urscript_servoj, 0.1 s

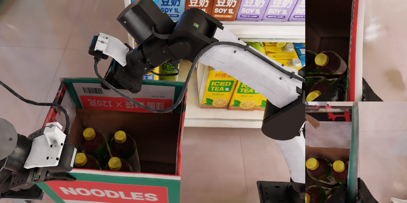R joints 71 124 144 -65 -14 -10, 141 108 442, 1 73 -68, 100 -5 -4, 11. L joints -116 66 83 -68 -16 -18, -75 148 433, 0 -66 -75, -100 3 -2, 16. Camera -267 -15 925, 60 2 -80, 4 -100 0
servoj([1.2310, 2.1614, 2.5200, -1.1368, -0.2377, -0.1776]) # right
rq_move(226) # right
servoj([-2.0159, 1.1480, 1.4426, -1.1870, -0.2859, -0.3065]) # left
rq_move(213) # left

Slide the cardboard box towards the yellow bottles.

servoj([1.2481, 2.1404, 2.4189, -0.9639, -0.1510, -0.1340]) # right
rq_move(255) # right
servoj([-1.9327, 1.0411, 1.3604, -1.2010, -0.1582, -0.1879]) # left
rq_move(255) # left
